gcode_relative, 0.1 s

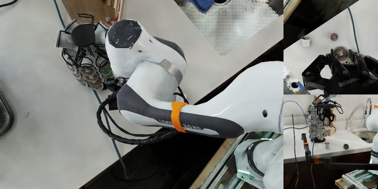R 472 133 195, -9 8 -99, 73 69 -1, 50. Camera 326 263 1029, 14 -17 -98, -77 -64 0

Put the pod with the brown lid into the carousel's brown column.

G91 G1 X8.4 Y12.9 Z18.3 A-3.0 B-2.6 C-0.2 S9.7
